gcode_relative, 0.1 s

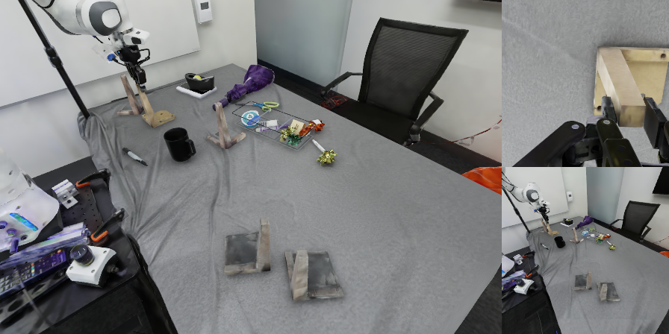R 455 340 183, 0 5 -100, -7 100 5, 28. Camera 263 -713 611, 40 62 -68, 81 -59 -6

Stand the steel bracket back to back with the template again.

G91 G1 X-0.2 Y-0.4 Z-0.1 A0.0 B0.0 C0.0 S56.4
